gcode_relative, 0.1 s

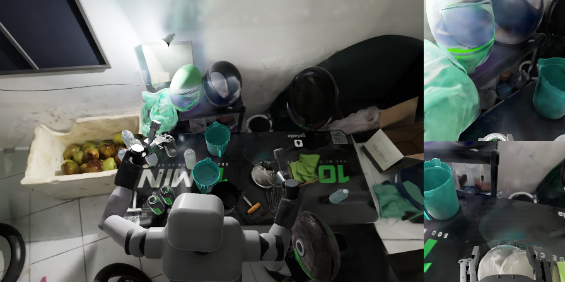R 468 -325 243, 79 20 -58, 26 -96 1, 70. L 597 248 225, 72 -38 -58, -47 -88 0, 36. Camera -93 -30 1448, 48 2 -87, 4 -100 0

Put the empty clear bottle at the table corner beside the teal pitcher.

T2 G91 G1 X-0.2 Y0.3 Z-0.9 A0.0 B0.0 C0.0 S0.0
